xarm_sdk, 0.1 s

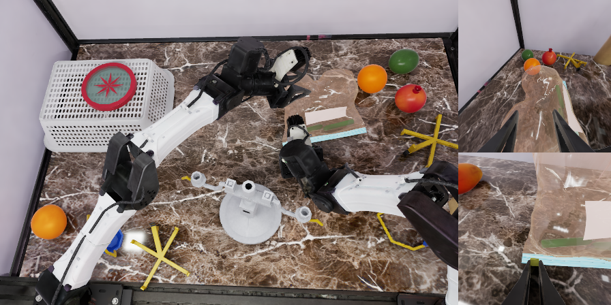R 384 -92 14, 77 18 -62, 22 -97 0, 12. L 502 -107 124, 27 -87 -41, -96 -29 0, 51. Camera -6 -5 850, 41 8 -91, 4 -100 -7
right.set_servo_cartesian([383.6, -91.6, 13.7, 179.9, -51.9, 12.9])
right.set_gripper_position(111)
left.set_servo_cartesian([502.2, -107.4, 123.7, 179.3, -66.0, -72.3])
left.set_gripper_position(451)

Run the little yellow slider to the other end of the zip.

right.set_servo_cartesian([392.9, -136.5, 12.8, 179.0, -50.9, 13.6])
right.set_gripper_position(0)
left.set_servo_cartesian([499.2, -101.8, 93.5, 175.3, -61.5, -67.8])
left.set_gripper_position(450)
